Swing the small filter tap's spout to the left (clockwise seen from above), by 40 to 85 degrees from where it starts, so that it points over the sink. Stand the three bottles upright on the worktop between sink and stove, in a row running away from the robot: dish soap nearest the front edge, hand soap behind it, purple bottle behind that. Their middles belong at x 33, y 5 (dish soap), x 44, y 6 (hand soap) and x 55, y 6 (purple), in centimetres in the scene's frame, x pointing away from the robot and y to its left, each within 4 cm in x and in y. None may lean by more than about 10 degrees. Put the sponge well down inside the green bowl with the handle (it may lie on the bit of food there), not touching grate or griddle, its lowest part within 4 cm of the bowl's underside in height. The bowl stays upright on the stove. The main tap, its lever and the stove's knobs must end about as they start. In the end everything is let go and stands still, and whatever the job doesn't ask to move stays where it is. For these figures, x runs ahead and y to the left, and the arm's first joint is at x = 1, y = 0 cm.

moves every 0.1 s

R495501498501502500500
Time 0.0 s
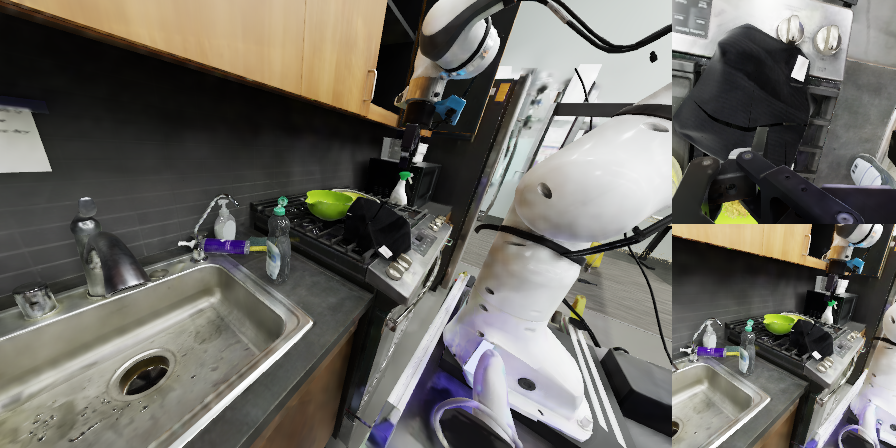C523 R554516400494599488457487411088e616431304

R490501496501504500500
R476503491503509501500
R463505487505514502500
R445508480508520502500
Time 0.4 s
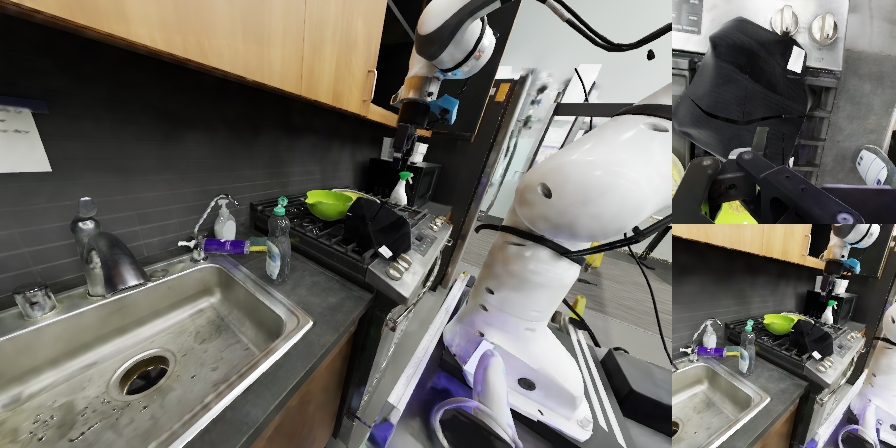C523 R547517399493599492449489414088e614431303

R434509475510525503500
R425510469511529504500
R421510467512531504500
R421510466512533505500
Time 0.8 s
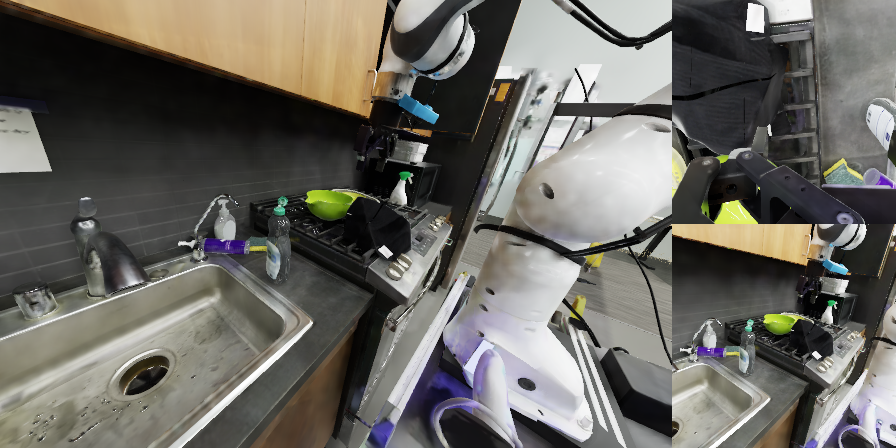C523 R525520391491599505428497430088e611430301

R421510467512534505500
R421512469511534505494
R420514471511534504494
R420516473510533504486
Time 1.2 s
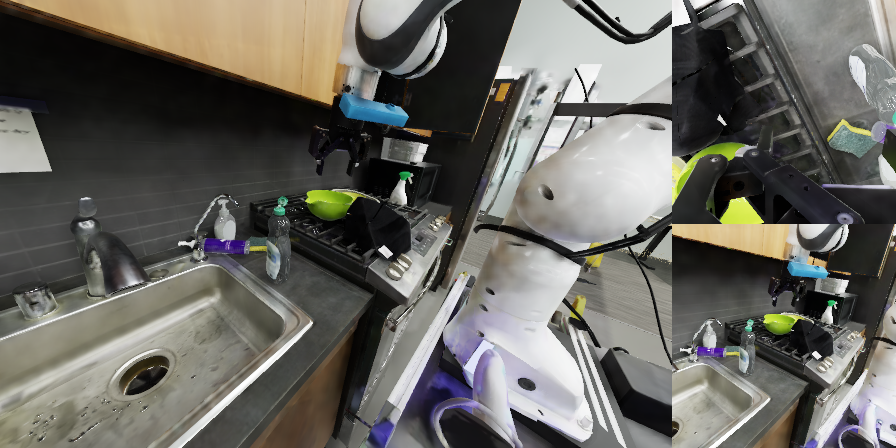C523 R502523380491597522409501458081e602429299

R419516477510533503491
R424515484510530503490
R428515488508528503500
R441515495506522503500
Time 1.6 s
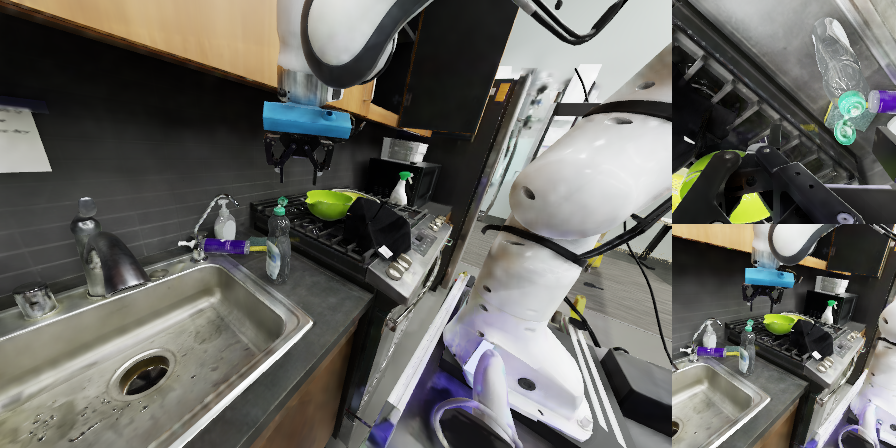C523 R484527373496594534401502483070e589426302

R452516500504518502500
R468516506502512501500
R479516509500508500500
R488511508500504500500
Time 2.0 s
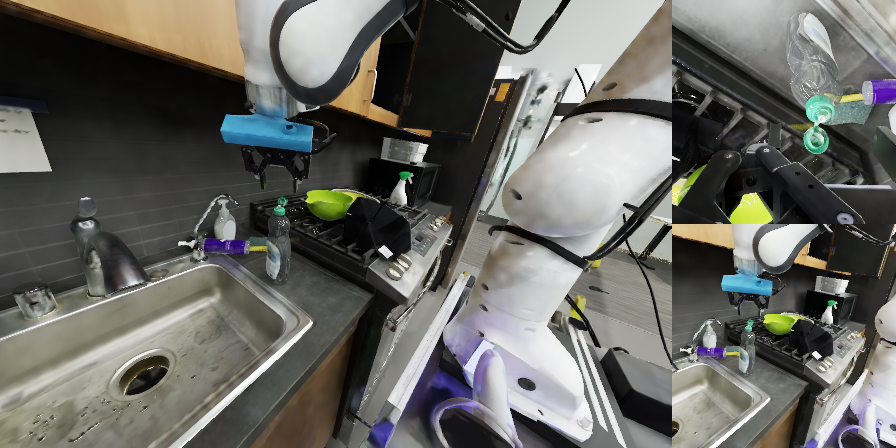C523 R473532372499593537400500497070e578425310

R492505506
R493500504
R494497502
R495497502
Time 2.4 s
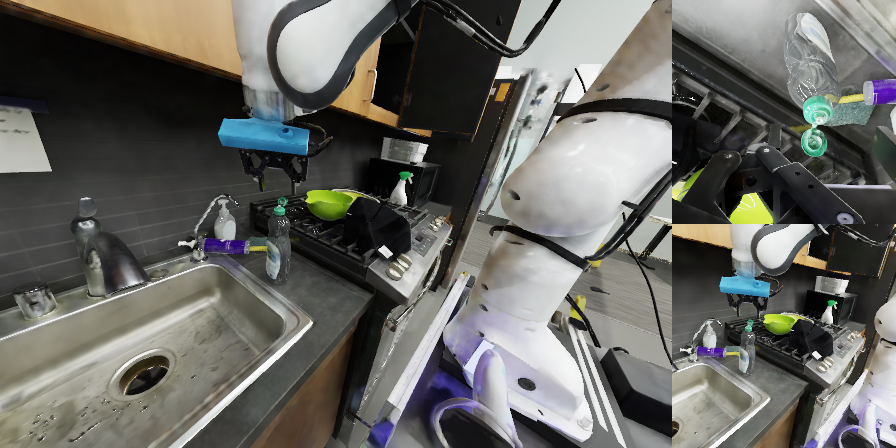C523 R472534373500593537400501498070e576425313

R496498502
R498500502
hold
hold
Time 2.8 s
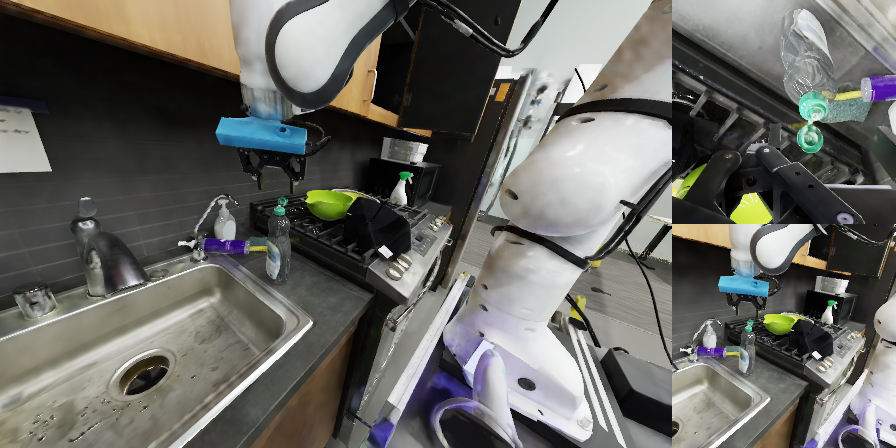C523 R471534373500593538400500499070e575425313

hold
hold
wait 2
R501506502
R501512505
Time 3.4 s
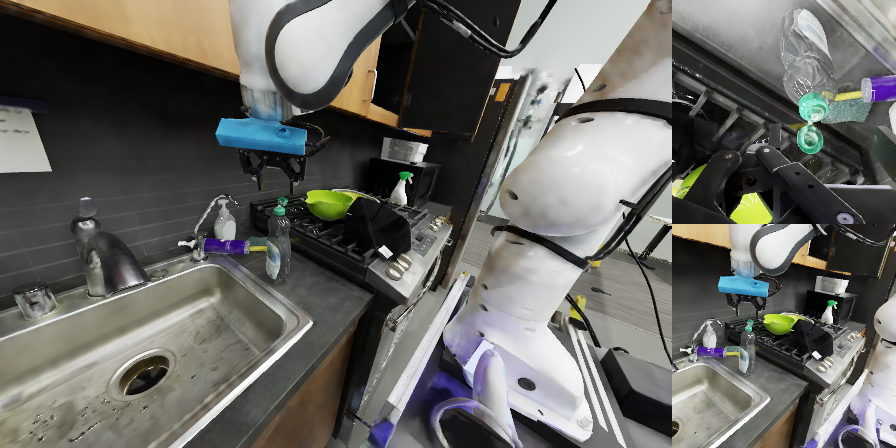C523 R471534374500593538400500499070e575425314

R501525510
R501536514
R501539513
R501539511
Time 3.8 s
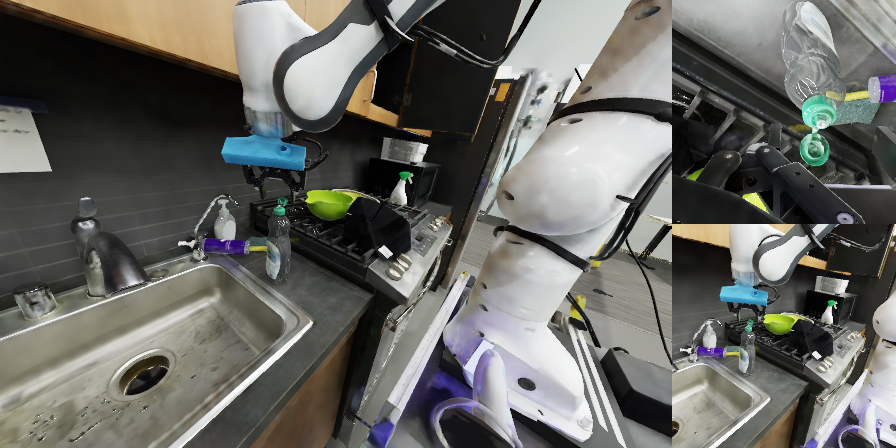C523 R471542378500592539400501499070e571426320

R501531507
R501524505
R501515502
R501509500
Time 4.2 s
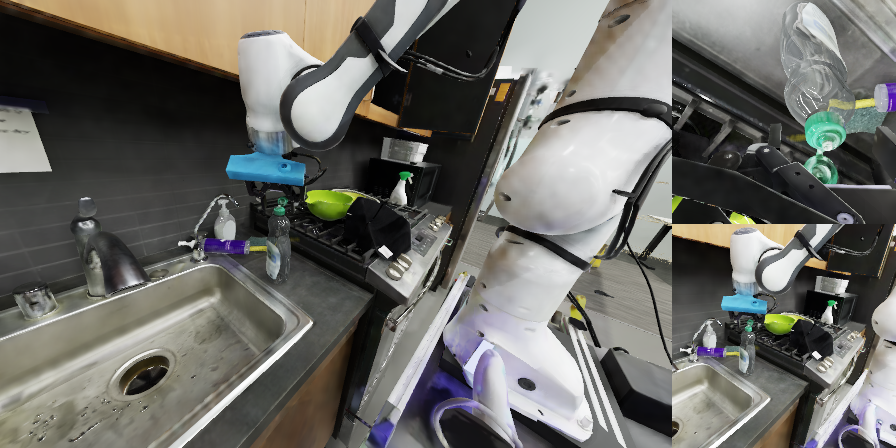C523 R471549380501593537400501499070e568427326

R501504499500500501460
R501502499500500501460
R501502499500500501460
R502502499500500501460
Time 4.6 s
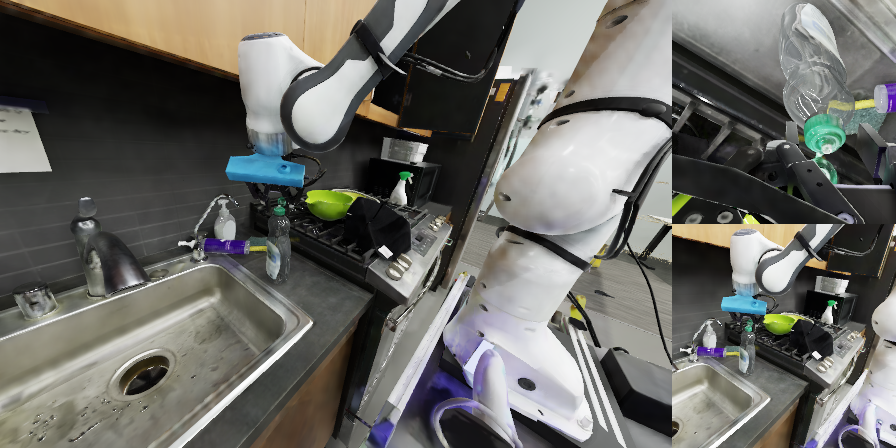C523 R471549380500593537400501499044e568427326

R502503499500500500460
R503503499500500500461
R503497499500500500471
R503491499500500500474
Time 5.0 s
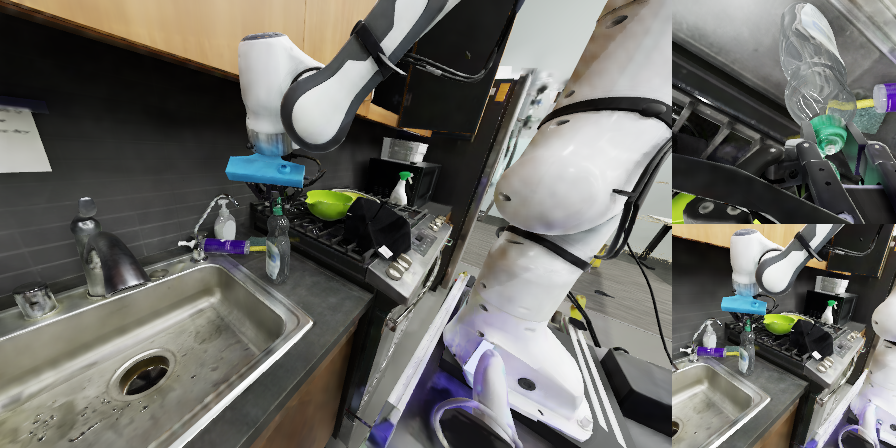C523 R471549380500593538400500499027e568427326

R503484499500500500474
R503478499500500500474
R503479499
R504482499
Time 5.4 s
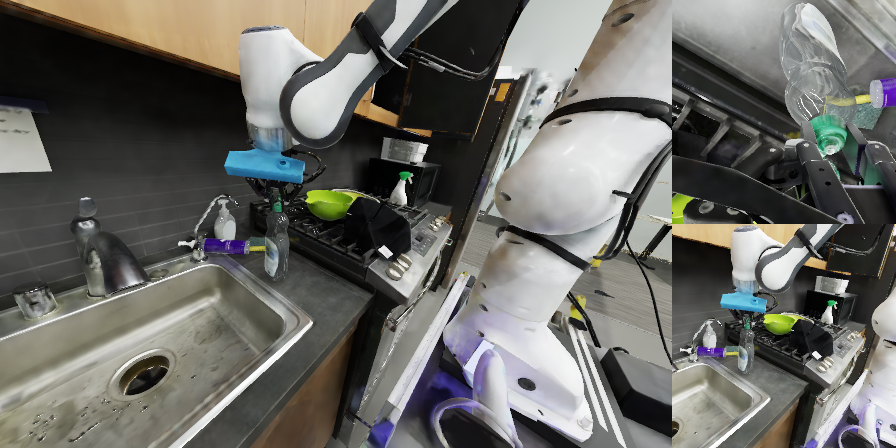C523 R470546380499593538400499500027e569426325

R504487499
R505490498
R506492498
R506492498
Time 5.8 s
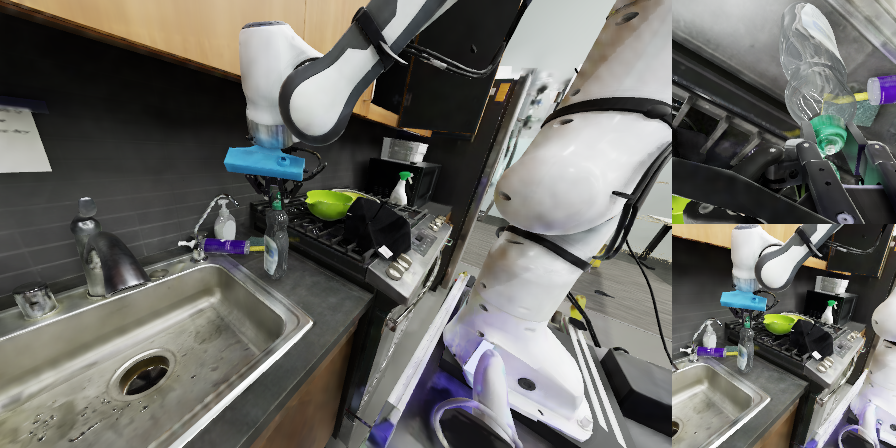C523 R470545380498593538400498500027e569426323

R506492499
R505494499
R504496499
R502499500
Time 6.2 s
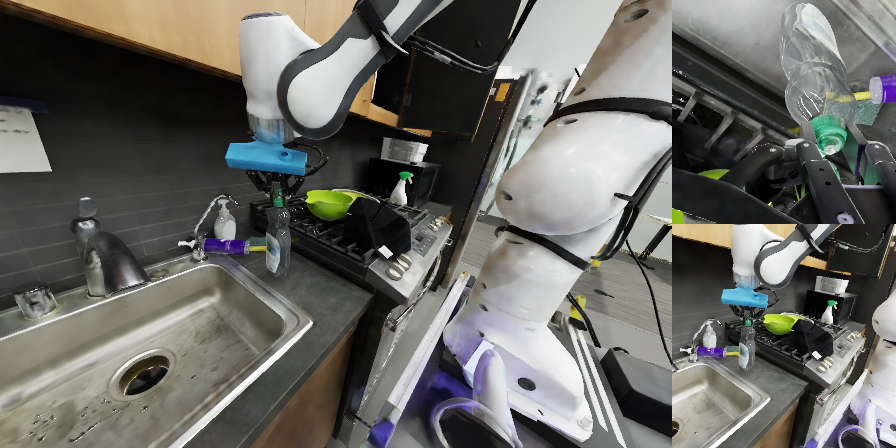C523 R471543380500593538400500499027e570426322

hold
R501502501
R500502500
hold
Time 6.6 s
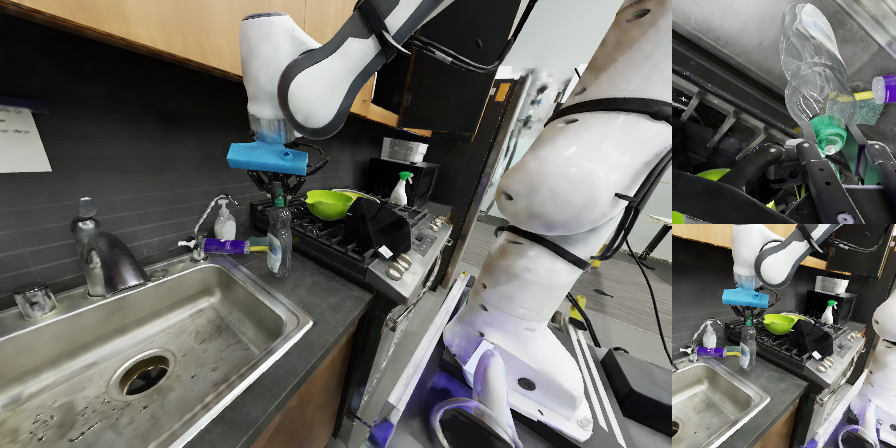C523 R472543380500593538400501499027e571426321

R499501500
R498501500
R498501500
R498501500
hold
R503501498499503500490
R508500496499505500490
R521499492500513500490
R534496488500519500490
R549493482502528500490
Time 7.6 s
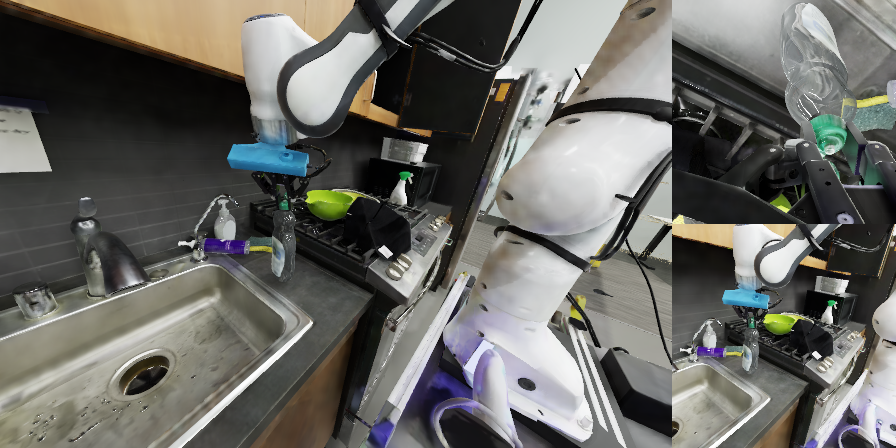C523 R475544378504594535400501507027e571426320

R561489478503534501490
R568487476504538501490
R573487476504539501490
R573488477505540501490
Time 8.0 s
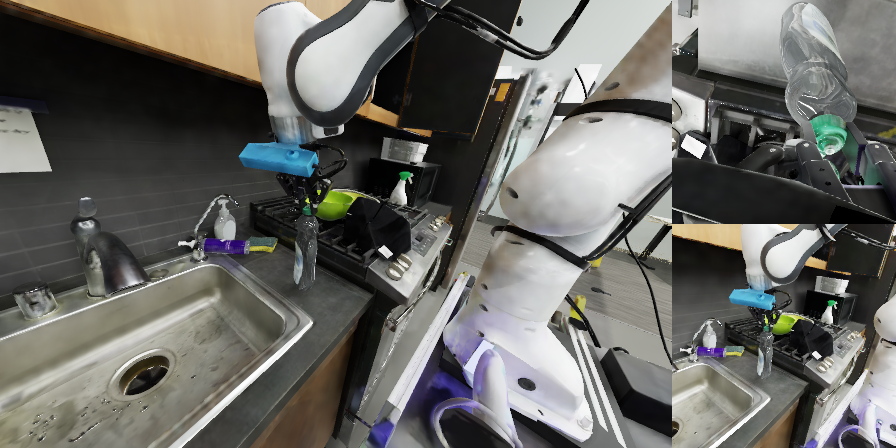C523 R492543371517594530408503540027e579426309

R573490478505539501490
R565494481505536501490
R558497484504532501490
R546503488504526501490
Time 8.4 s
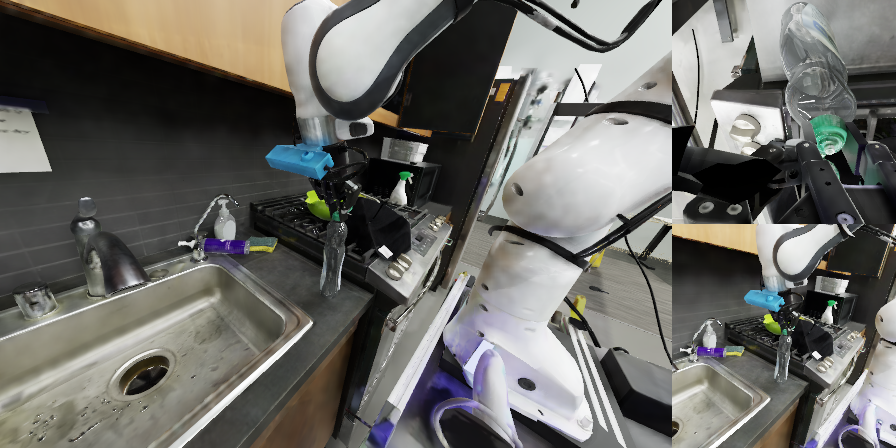C523 R512542363528593523430503571027e589428296

R536507491504521501490
R524511495504514501490
R515514498503509501490
R507512500503506501490
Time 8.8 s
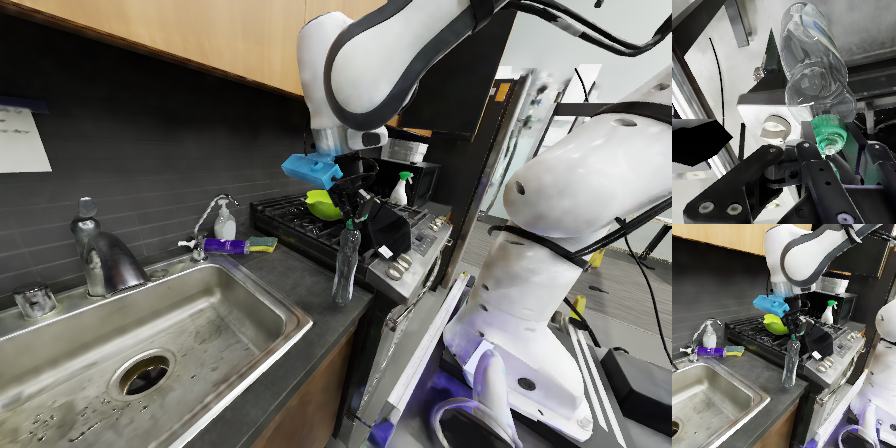C523 R520545361531593520439503579027e591429292

R502510501503504501490
R498509502503503502490
R496509502503502502490
R495510502503502502490
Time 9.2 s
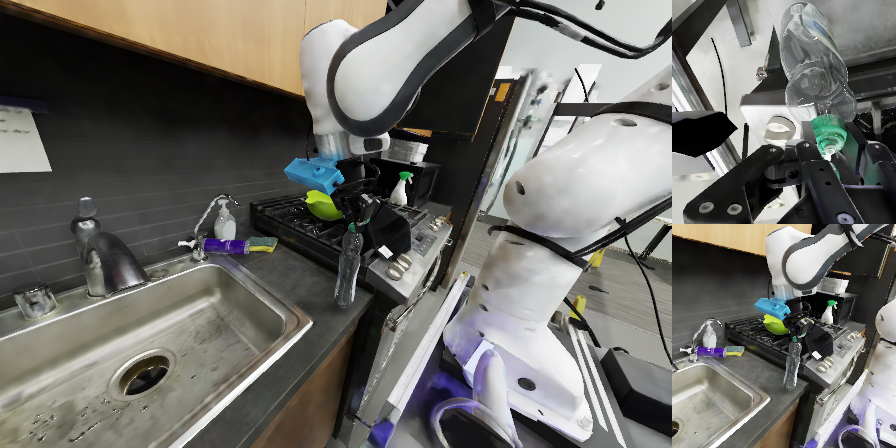C523 R521547361532593520440503580027e591429292

R495510502502502502490
R495508502502502502490
R495506503502502502490
R495505503503502502490
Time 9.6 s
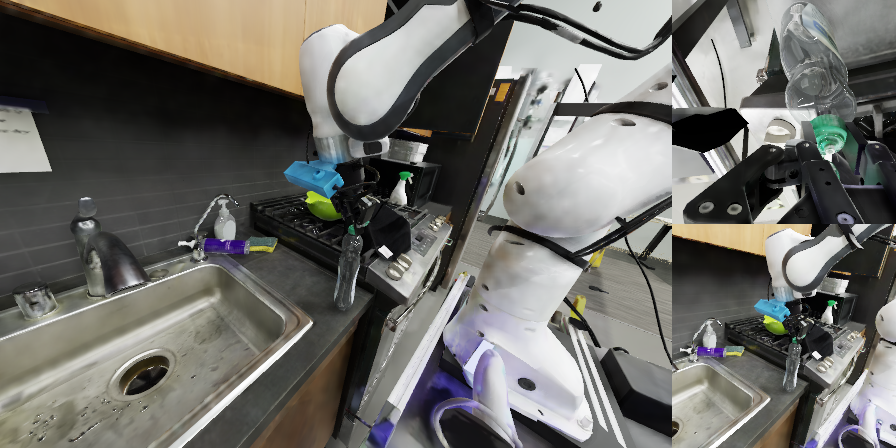C523 R521548361531593520440503580027e591429293

R495504503503502502490
R496504503503502502490
R497504503502502501490
R499503503502501500540
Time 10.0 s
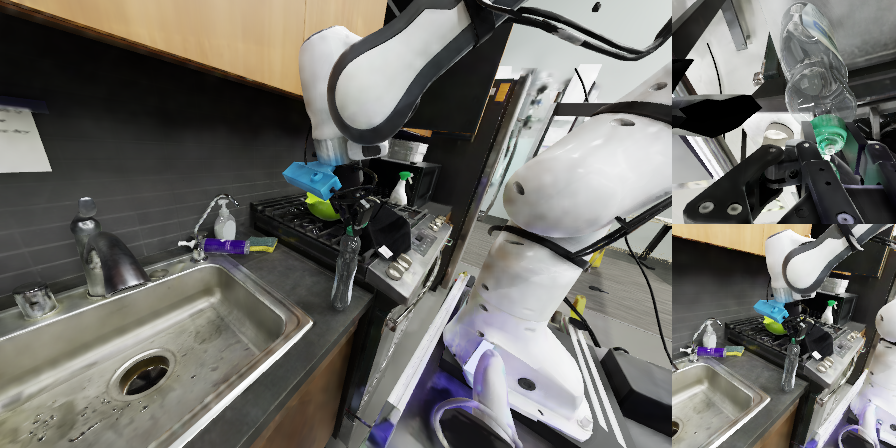C523 R520549361530593521441501581027e591429293

R499501503501501500540
R500500503501500500540
R500500502500500499535
R500500501500500499526
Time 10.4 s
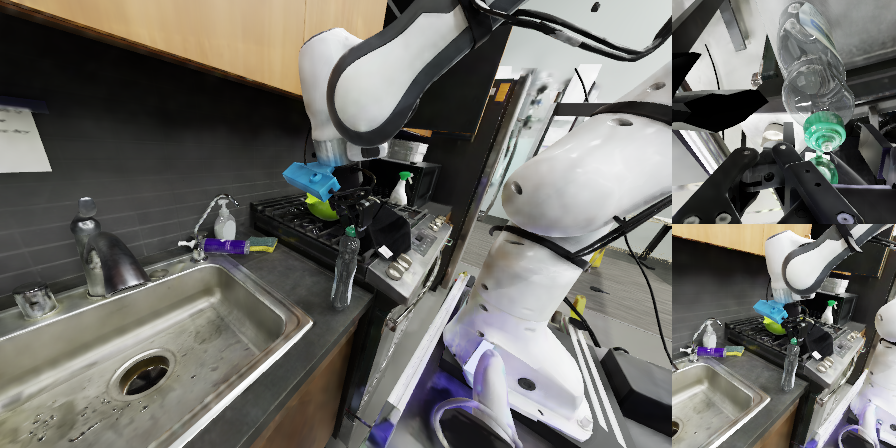C523 R520549361530593521442500581057e590429293

R500500501500500499517
R500499501500500499508
R499498501
R499498501
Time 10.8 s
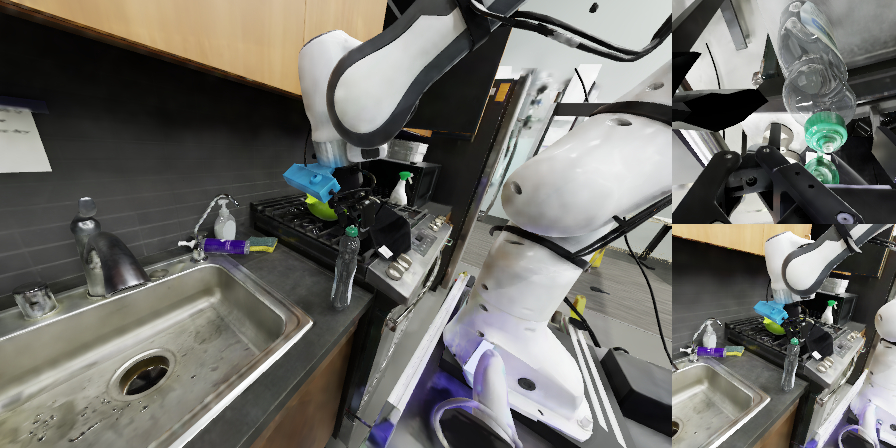C523 R520550361531593521442501581070e590429293

R499498500
R499498500
hold
hold
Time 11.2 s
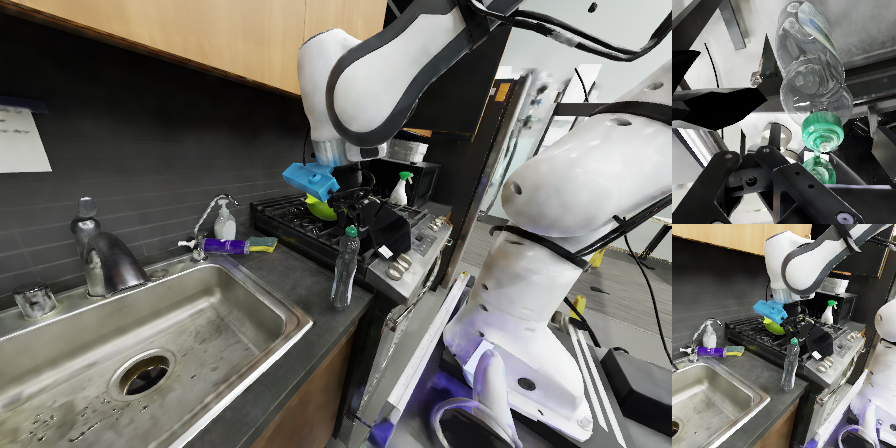C523 R520549362530593521442500581070e589429293

hold
hold
hold
hold
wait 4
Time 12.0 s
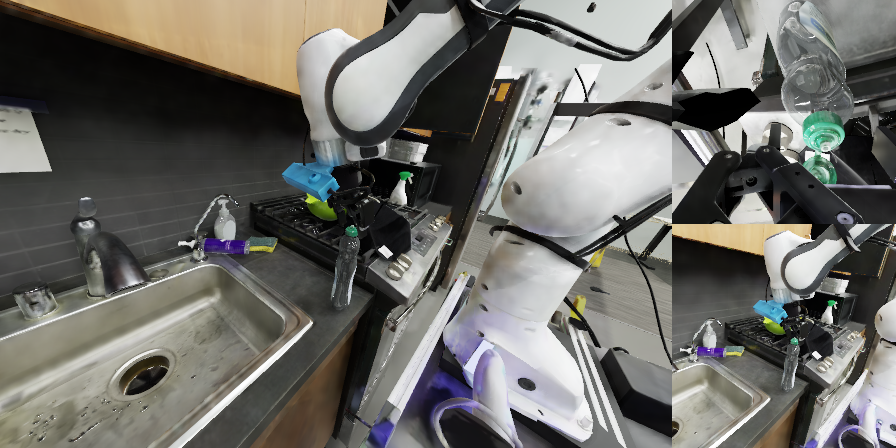C523 R520549361531593521442501581070e589429293

hold
R498493499
R496486498
R491473496501498501500
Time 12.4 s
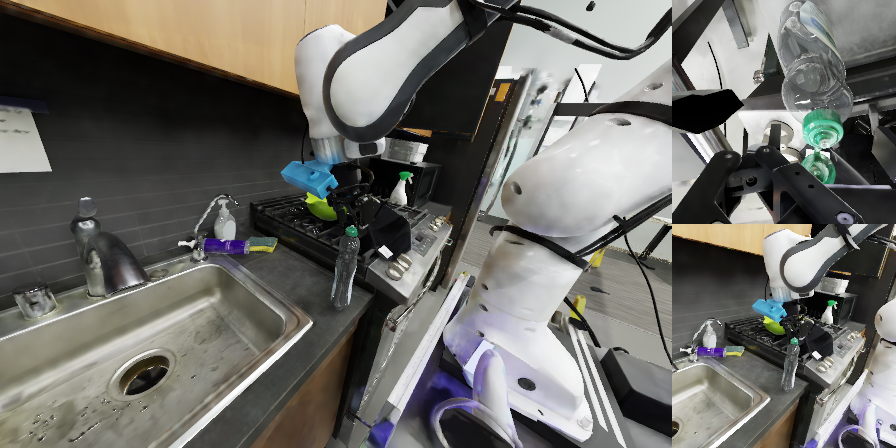C523 R519547361532593521442501582070e589429293

R486463495501496501500
R480463500503490501500
R475466504503484501500
R467477514505473501500
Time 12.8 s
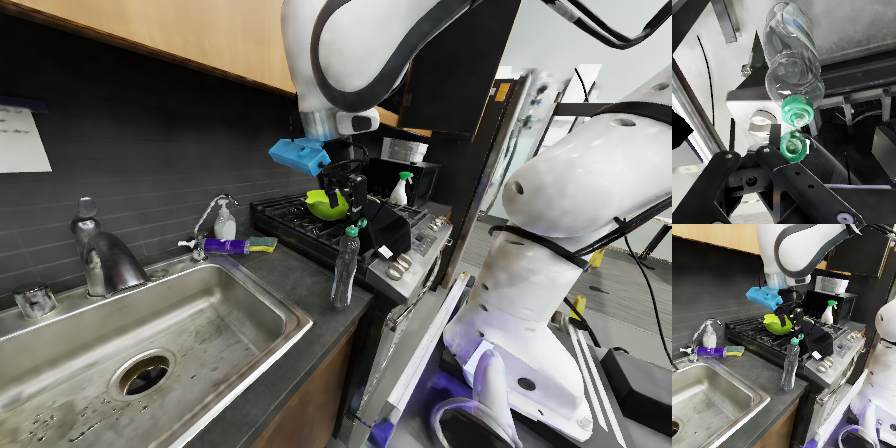C523 R513538362529592527436498577070e591430292

R460486522506465500500
R450496530508457500500
R442504534509452500500
R437511536509449499478
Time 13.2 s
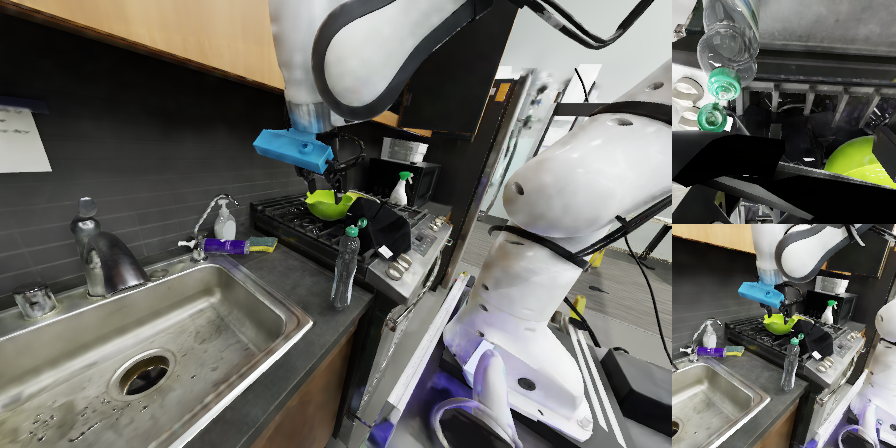C523 R499533372515587546411492546069e589429295

R437515538508448498478
R438518539507447497463
R438519538507447496472
R437519535505446496462
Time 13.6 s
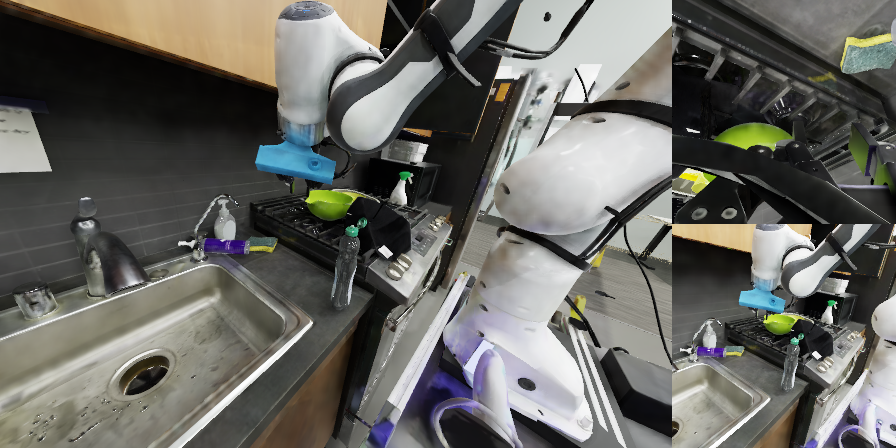C523 R482535386492581558400493496034e580426305

R435518531504445495472
R431517525501444495471
R428517520499444495481
R429517512497446495490
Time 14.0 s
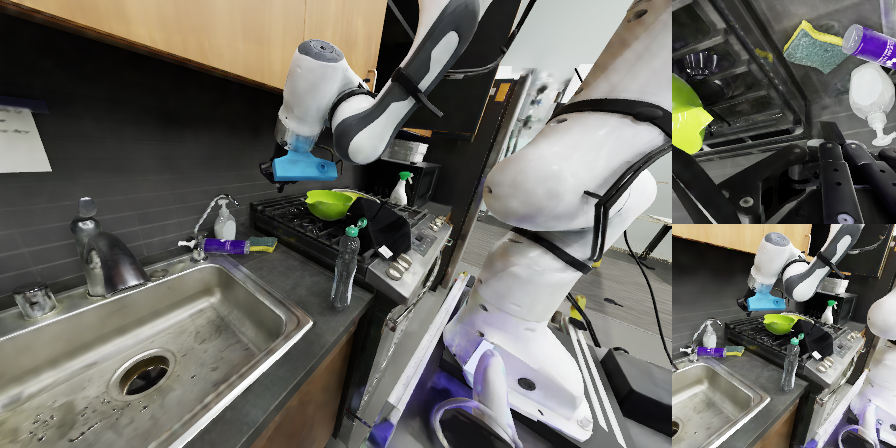C523 R465538396469580551416501447001e572426323

R443514505496458497500
R449514499496462498500
R457510494496468499500
R453510492496466499500
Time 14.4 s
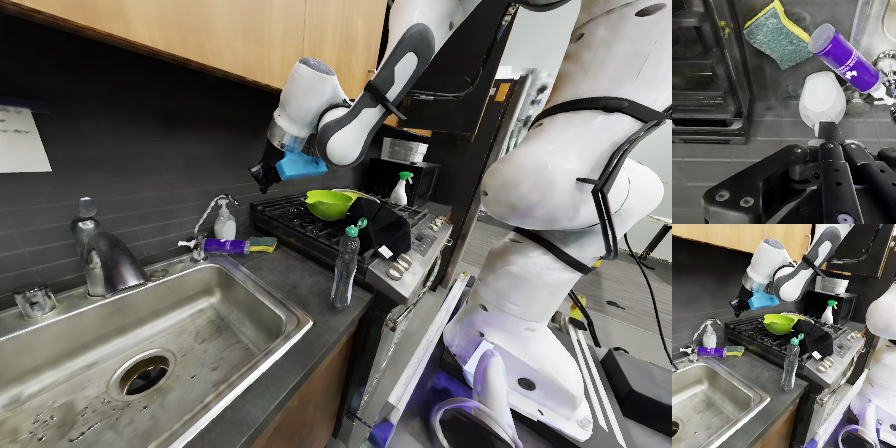C523 R453542399458583536439503421000e567430341

R448511491496463499500
R449517493496468500500
R453524496496474501500
R462527497496483501500
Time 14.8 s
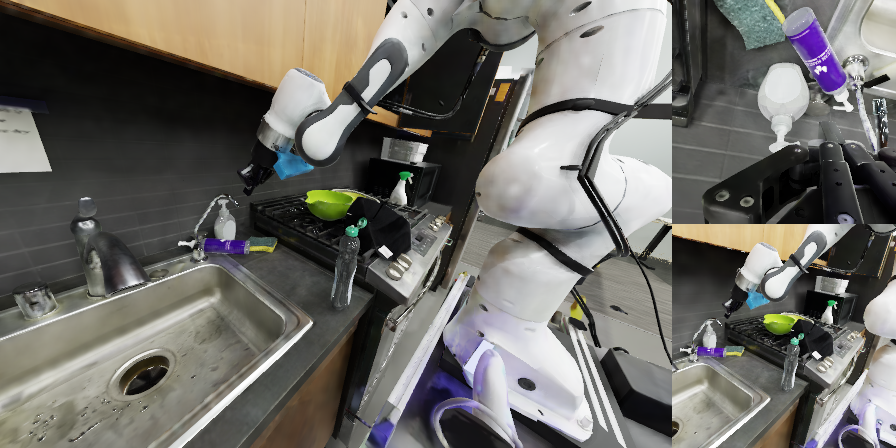C523 R441546400452585521463502407000e565436356

R469528495497489501500
R478520493498493500500
R485512493500495500500
R490505493501496500500
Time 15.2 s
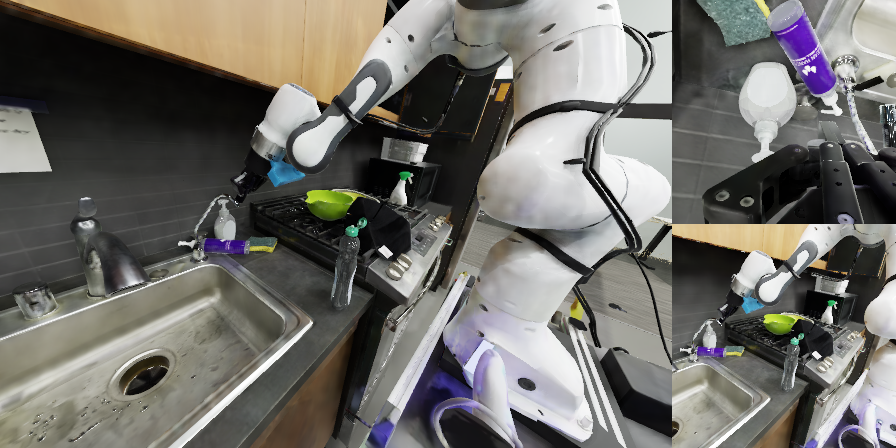C523 R436551400450585516467498406000e562442364

R494502494502496500500
R496501494502497500500
R497502494502497499500
R498501495502497500500
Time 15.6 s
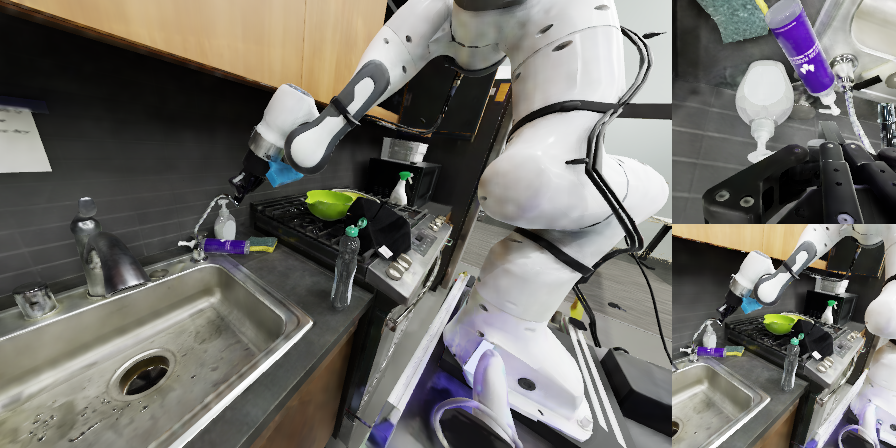C523 R435552399450585516468499405000e561442364

R499500496
hold
R501498500
R501497501
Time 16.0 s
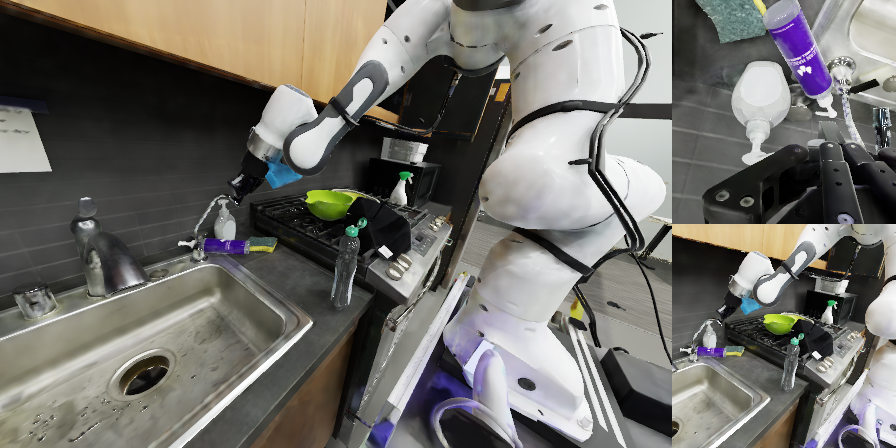C523 R434553398450585515470500405000e561442364

R500497501
R500497500
R501498499
R501499499
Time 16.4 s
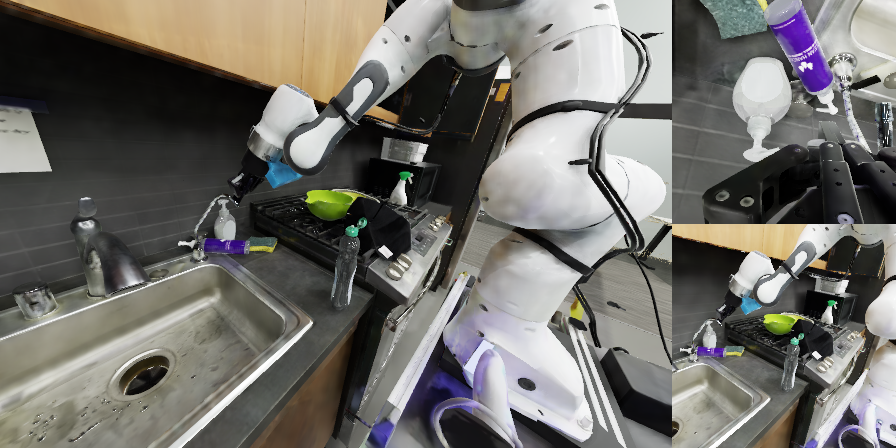C523 R434552399449585516470500405000e561442364

R502500499
R502501498
R502501498
R502501498
R503501492
R503501486500502499500
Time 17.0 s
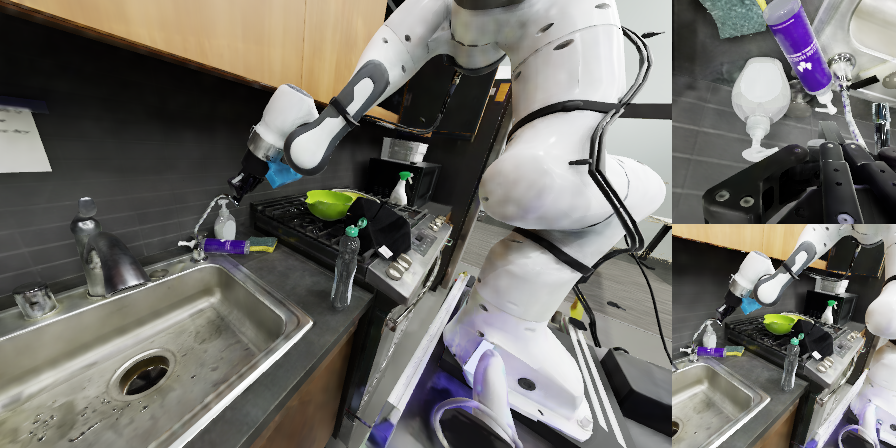C523 R434552398449585516471500404000e561442364

R503501475500506499500
R502500466500511500500
R500498461500516500500
R499496460500520500500
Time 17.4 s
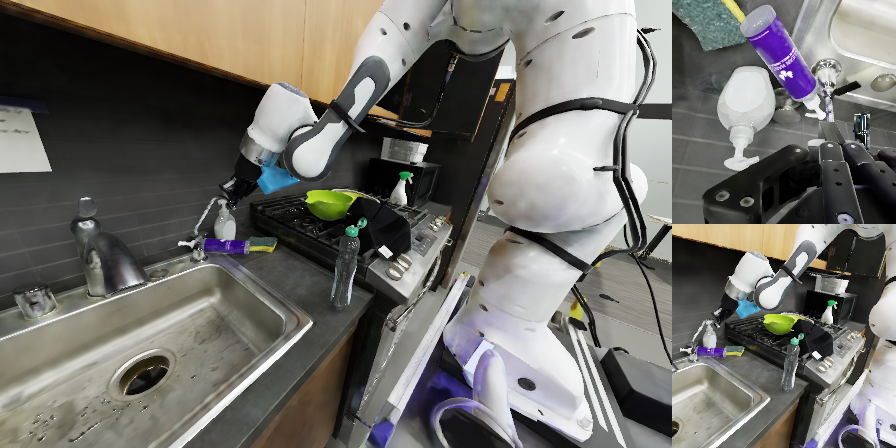C523 R434553391451585519465500406000e557439357

R497495463499523500500
R495496466499524499500
R494500471500525498500
R491503473500525498500
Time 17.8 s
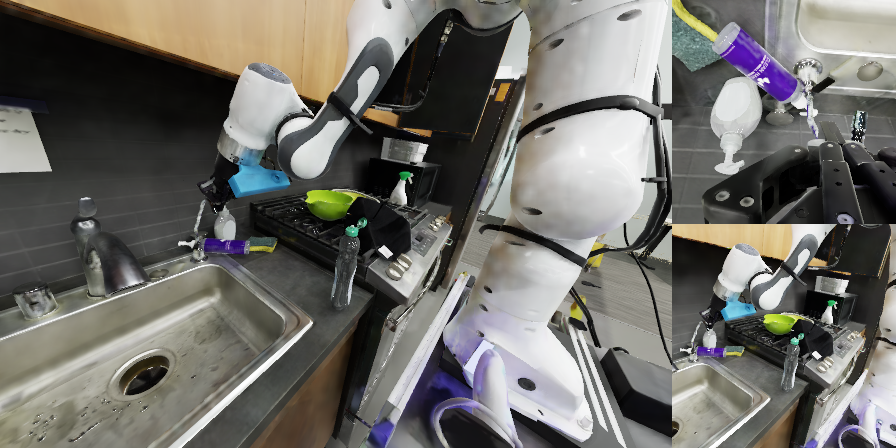C523 R431551377455585529444499417000e553436344

R484504476501524498500
R478505477501523498500
R474506481501520498500
R472508483500516498500
